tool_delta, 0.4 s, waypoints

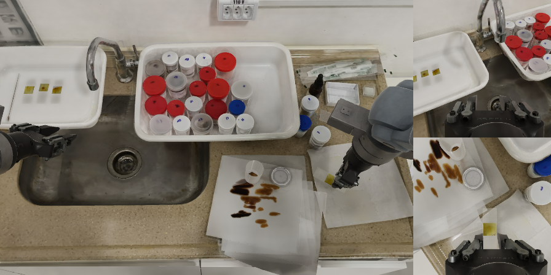R 283 775 267, -2 100 0, 52 1 85, 25. L -295 701 346, 24 79 57, 92 1 -39, 41. Camera 836, 0 90 43, 100 0 0

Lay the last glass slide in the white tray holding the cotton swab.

R538473467503506483490 L490541489492497510502
